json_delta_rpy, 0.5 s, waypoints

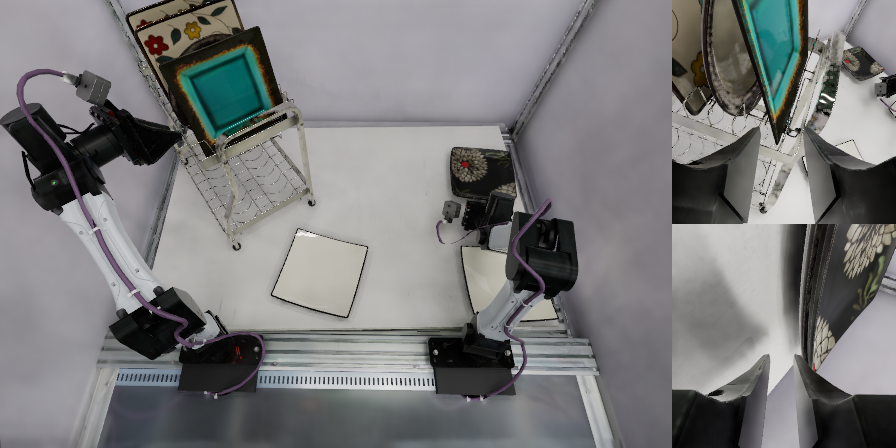R 405 -420 36, 77 -9 -63, 63 -9 77, 20. L 317 346 452, 77 -63 -11, -60 -77 20, 38. Camera -171 15 969, 49 1 -87, 2 -100 -1

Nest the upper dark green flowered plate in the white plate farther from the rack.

{"right": {"position": {"x": 14.6, "y": 2.6, "z": 12.4}, "rotation": {"roll": -1.2, "pitch": -2.8, "yaw": 1.6}, "grip": 0.21}, "left": {"position": {"x": 0.0, "y": -0.1, "z": 0.1}}}
